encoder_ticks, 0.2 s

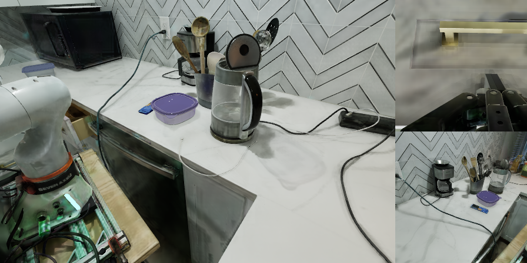R joints 112 25 -13 -126 -61 131 139, 541 -52 -86, 13 -69 -71, 98 19 0, 0. Camera -599 -59 403, 63 -53 -57, -66 -75 -2
3325,2328,1901,616,1355,3536,3625,0

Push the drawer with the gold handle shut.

3276,2337,1868,627,1295,3580,3602,0
